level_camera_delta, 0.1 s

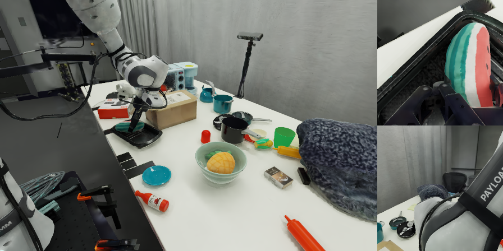R -270 433 731, -48 88 -3, -9 -1 100, 47. Camera 470, 0 50 87, 100 0 0

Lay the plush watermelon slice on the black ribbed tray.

R503510507501499502461
